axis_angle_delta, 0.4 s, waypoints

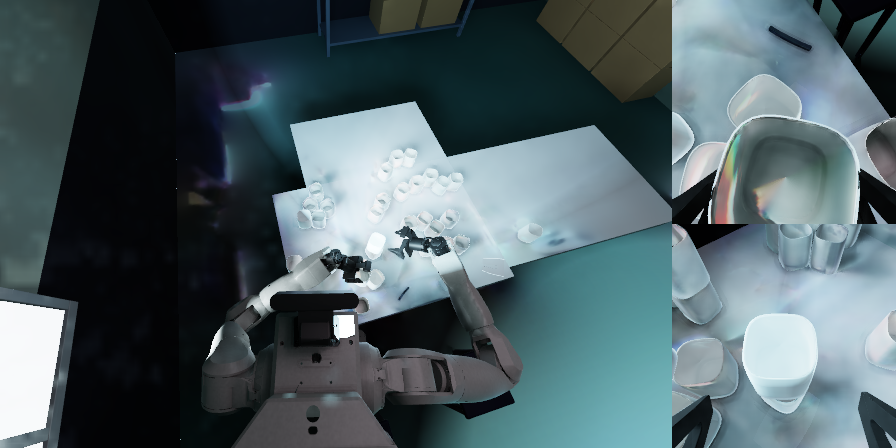R 508 -316 228, 36 73 -59, 90 -44 0, 89. L 373 -169 169, -15 -65 -75, -98 21 1, 74. Camera 57 -33 1348, 43 -2 -90, -1 -100 1

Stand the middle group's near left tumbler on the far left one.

right position: 0.0 0.0 0.0; gripper: 9.0
left position: 4.5 -0.6 0.6; rotation: -0.38 -0.84 0.40 0.9; gripper: 6.6
